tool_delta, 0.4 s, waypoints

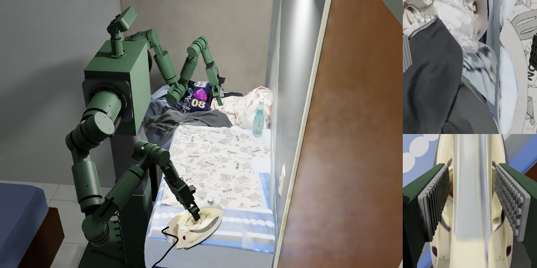R -31 1172 1177, 28 94 20, 60 0 -80, 36. L 107 1152 1991, 30 95 -4, -11 -1 -99, 85. Camera 1283, 0 56 83, 100 0 0

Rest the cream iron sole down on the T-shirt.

R503498492500500500464
